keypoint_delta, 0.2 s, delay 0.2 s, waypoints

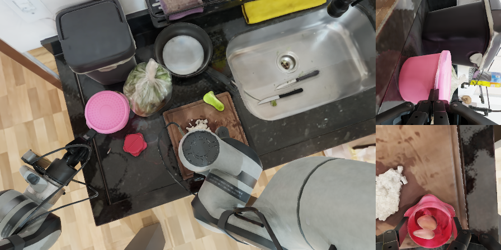R 20 817 41, 0 100 -1, 17 -1 -99, 68. L -297 779 114, 52 17 84, 9 -98 14, 2. Camera 861, 0 98 18, 100 0 0

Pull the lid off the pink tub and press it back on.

R496470502500499505501499492 L500500500500505499500497501
